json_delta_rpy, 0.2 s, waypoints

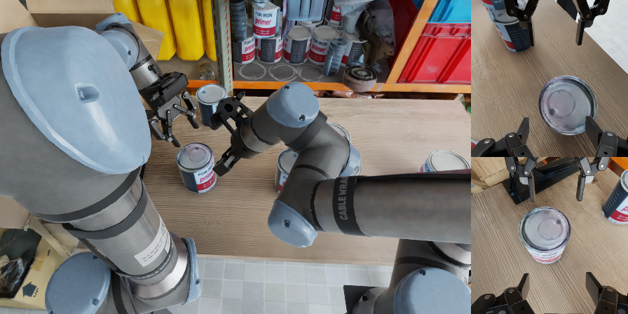R 333 72 154, 26 43 -86, 86 -52 0, 76. L 402 184 154, -26 -44 -86, -86 51 0, 76. Camera -109 4 754, 60 6 -80, 6 -100 -3

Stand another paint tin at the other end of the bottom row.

{"right": {"position": {"x": -0.8, "y": 12.8, "z": -7.1}, "rotation": {"roll": 0.0, "pitch": 0.2, "yaw": -1.3}, "grip": 0.87}, "left": {"position": {"x": 1.1, "y": 11.2, "z": -6.6}, "rotation": {"roll": 0.0, "pitch": 0.0, "yaw": -1.3}}}
